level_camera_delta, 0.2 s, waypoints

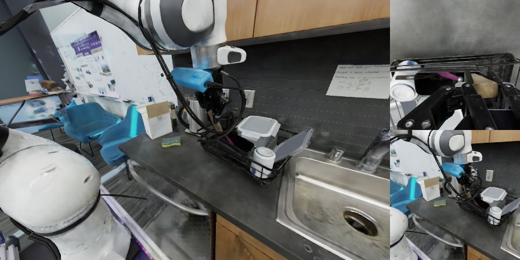R 50 176 411, 7 98 17, -61 -9 78, 26. Camera 445, -3 47 88, 100 7 0

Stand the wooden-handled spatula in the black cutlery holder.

R501498499500500500474
